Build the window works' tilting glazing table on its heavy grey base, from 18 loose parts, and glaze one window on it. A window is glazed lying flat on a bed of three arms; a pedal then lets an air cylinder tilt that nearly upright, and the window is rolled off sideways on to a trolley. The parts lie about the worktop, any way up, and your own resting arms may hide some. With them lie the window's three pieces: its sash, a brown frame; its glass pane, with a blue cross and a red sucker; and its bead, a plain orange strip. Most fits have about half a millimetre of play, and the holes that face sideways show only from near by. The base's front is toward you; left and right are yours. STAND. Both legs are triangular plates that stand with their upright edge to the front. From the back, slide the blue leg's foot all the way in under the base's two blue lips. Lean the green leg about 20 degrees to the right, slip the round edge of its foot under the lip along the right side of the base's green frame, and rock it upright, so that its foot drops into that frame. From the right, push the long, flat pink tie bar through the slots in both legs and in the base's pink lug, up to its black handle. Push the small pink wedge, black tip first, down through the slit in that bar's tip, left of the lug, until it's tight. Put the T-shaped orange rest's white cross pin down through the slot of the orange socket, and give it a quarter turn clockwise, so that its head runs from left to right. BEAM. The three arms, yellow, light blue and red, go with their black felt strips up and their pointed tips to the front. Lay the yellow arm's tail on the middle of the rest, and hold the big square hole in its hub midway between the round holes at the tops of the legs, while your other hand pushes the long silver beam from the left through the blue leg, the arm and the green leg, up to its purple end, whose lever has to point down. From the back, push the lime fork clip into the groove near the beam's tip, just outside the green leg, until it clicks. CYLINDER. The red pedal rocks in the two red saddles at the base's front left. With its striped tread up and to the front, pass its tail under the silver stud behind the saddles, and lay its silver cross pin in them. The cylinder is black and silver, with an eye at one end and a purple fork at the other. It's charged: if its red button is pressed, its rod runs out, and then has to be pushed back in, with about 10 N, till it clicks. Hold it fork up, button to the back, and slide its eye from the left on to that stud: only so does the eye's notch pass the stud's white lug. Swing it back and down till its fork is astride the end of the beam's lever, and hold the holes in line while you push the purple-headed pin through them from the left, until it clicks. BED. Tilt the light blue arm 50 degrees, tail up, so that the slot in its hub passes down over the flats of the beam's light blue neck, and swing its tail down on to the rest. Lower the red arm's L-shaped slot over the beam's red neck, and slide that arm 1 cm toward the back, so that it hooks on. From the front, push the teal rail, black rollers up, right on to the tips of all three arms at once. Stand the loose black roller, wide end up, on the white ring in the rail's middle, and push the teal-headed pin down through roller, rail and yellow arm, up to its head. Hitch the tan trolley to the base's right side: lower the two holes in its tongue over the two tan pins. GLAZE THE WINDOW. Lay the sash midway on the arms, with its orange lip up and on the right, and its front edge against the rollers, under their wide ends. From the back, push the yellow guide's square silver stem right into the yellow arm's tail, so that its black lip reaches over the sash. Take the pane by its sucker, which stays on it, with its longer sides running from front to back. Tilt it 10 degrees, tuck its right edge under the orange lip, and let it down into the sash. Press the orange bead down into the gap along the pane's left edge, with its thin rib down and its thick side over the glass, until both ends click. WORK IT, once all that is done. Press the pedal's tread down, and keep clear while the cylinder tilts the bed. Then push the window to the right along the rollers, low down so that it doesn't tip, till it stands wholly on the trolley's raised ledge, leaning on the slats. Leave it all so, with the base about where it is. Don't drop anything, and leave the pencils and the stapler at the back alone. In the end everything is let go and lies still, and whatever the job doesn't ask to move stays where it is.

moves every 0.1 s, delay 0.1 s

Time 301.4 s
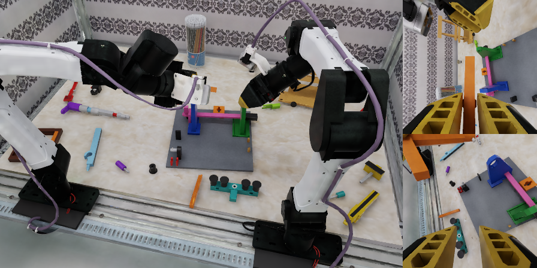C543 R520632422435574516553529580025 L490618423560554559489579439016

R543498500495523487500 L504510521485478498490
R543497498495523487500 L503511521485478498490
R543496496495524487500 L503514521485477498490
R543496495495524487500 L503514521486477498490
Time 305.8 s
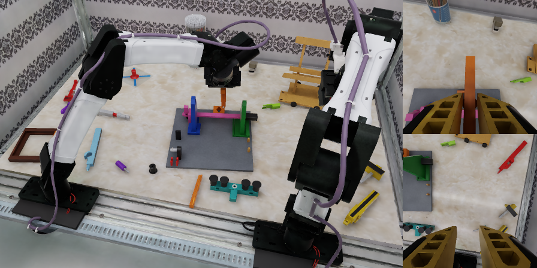C543 R569625411504591542600499494025 L508651470507570571600497493016

L494501498499500503490
L497497498
L499497499
L500496499
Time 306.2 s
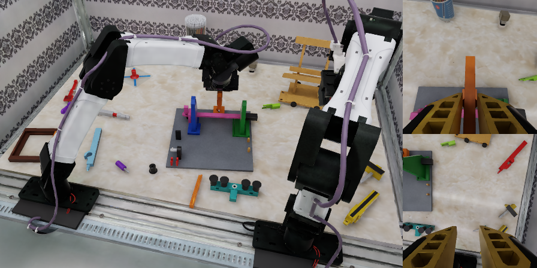C543 R569625411504591542600499494025 L506653470505571570600500493016

L501496500
L501495500
L502495500
L502496500
L501496500
L501496500
L501496500
L502494502501501499490
L503492504502501499490
L502492504
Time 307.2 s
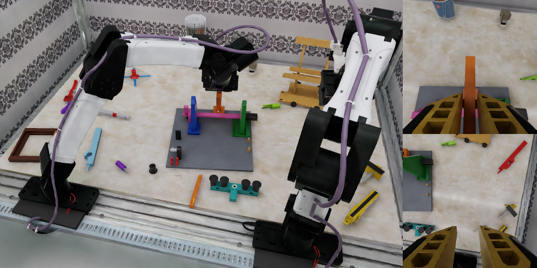C543 R569625411504591542600499494025 L506653469505571570600500493016

L502492503
L502494503
L502494503
L502494503
L502494503
L502494503
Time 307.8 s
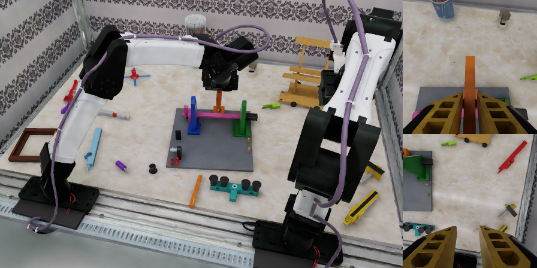C543 R569625411504591542600499494025 L506652470505571570600501492016

L502494502
L502495502
L502496501
L502496501
